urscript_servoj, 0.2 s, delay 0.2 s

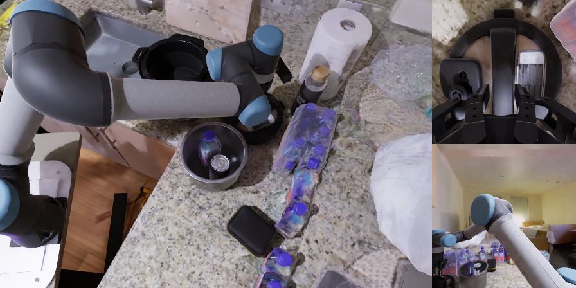R joints -165 -48 72 -116 -87 -3, 689 338 104, 2 6 -100, 32 -95 -6, 36. Camera 516 -208 878, 3 45 -89, 100 -7 0
servoj([-2.8783, -0.8297, 1.2542, -2.0303, -1.5157, -0.0588])
rq_move(148)

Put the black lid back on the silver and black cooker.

servoj([-2.8773, -0.8269, 1.2565, -2.0324, -1.5182, -0.0579])
rq_move(254)
